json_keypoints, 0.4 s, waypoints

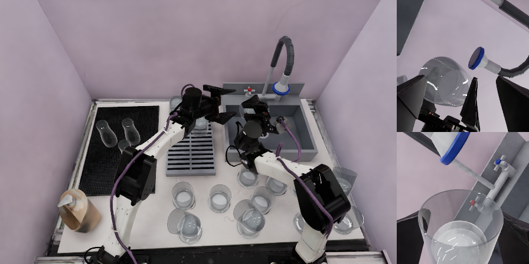R 499 -197 262, 80 -60 8, -30 -51 -81, 78. L 534 -92 249, 57 -80 -21, 47 10 88, 85. Camera -85 46 934, 57 -1 -82, 0 -100 1
{"right": {"points": [403.2, -124.6, 252.1, 513.4, -171.5, 301.8, 484.1, -221.5, 222.7]}, "left": {"points": [465.8, 3.2, 274.4, 558.5, -87.0, 294.8, 509.0, -97.7, 203.0]}}

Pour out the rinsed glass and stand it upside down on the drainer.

{"right": {"points": [403.9, -118.6, 276.8, 500.9, -186.7, 310.8, 489.9, -205.0, 258.1]}, "left": {"points": [465.4, 2.8, 274.4, 558.2, -87.4, 294.6, 508.6, -98.0, 202.7]}}
